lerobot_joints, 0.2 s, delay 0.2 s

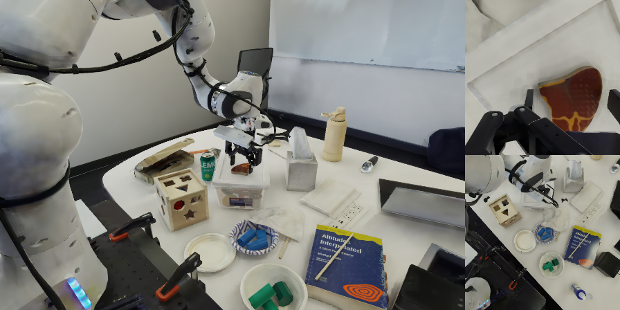R joints 20 44 -8 -104 21 147 -13, 621 144 138, -2 10 -99, -15 98 10, 78. Camera -21 -459 622, 63 64 -44, 70 -71 -2
{"j1.pos": 19.9, "j2.pos": 44.4, "j3.pos": -8.3, "j4.pos": -104.3, "j5.pos": 20.8, "j6.pos": 147.2, "j7.pos": -13.0, "grip.pos": 88}

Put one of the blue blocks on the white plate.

{"j1.pos": 21.0, "j2.pos": 38.3, "j3.pos": -10.5, "j4.pos": -110.4, "j5.pos": 20.1, "j6.pos": 147.5, "j7.pos": -12.8, "grip.pos": 88}
